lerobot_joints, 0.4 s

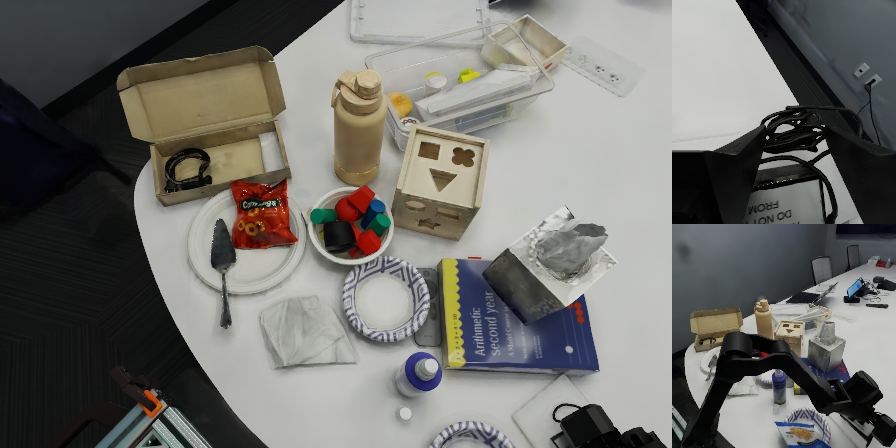R joints -42 120 64 20 3 -19, 392 -358 67, 58 -57 -59, -51 -81 29, 50. Camera 156 3 761, 32 29 -90, 66 -75 0
{"j1.pos": -41.6, "j2.pos": 119.7, "j3.pos": 63.7, "j4.pos": 19.9, "j5.pos": 2.5, "j6.pos": -19.2, "grip.pos": 59}

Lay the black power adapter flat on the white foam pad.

{"j1.pos": -42.0, "j2.pos": 124.9, "j3.pos": 76.6, "j4.pos": 0.7, "j5.pos": 1.8, "j6.pos": -18.2, "grip.pos": 11}
